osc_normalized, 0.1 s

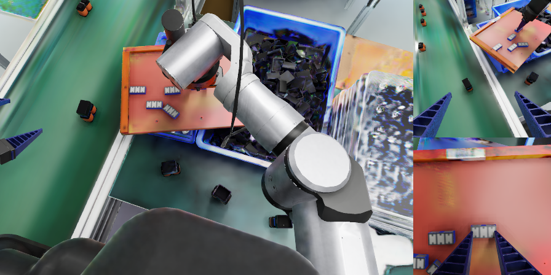R 491 123 172, 34 14 -93, 38 -93 0, 37. L 242 421 305, 74 -30 -60, -38 -93 0, 103. Camera 143 -10 835, 30 10 -95, 30 -95 0

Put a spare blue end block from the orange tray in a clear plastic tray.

[-0.023, -0.034, 0.048, 0.003, 0.002, 0.001, 0.53, 0.000, 0.000, 0.000, 0.000, 0.000, 0.000, -1.00]
